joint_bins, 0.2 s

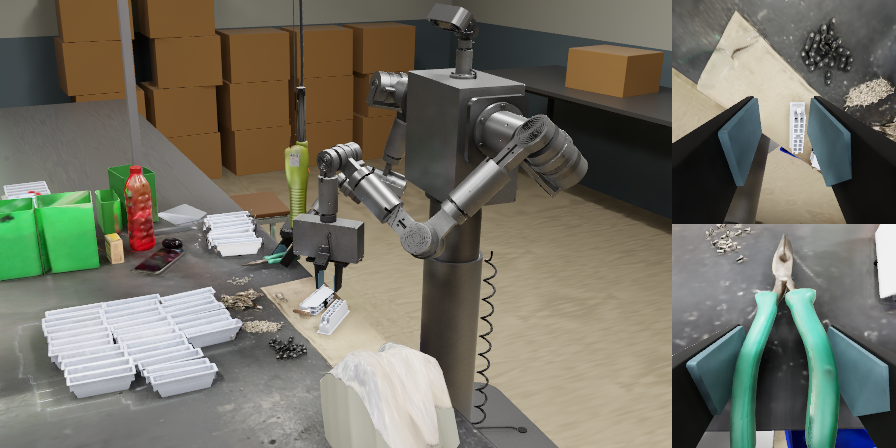R joints 102 -74 35 104 -14 -73 -123, 393 -301 19, 65 4 -76, 6 -100 0, 57. L joints -133 -100 137 -89 -30 123 -108, 424 201 159, 0 0 -100, 74 -67 0, 35. Camera 942 1678 871, -32 -88 -34, -94 34 0

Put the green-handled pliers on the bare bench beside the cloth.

129 128 128 130 129 126 127 48 128 128 128 128 128 128 128 113
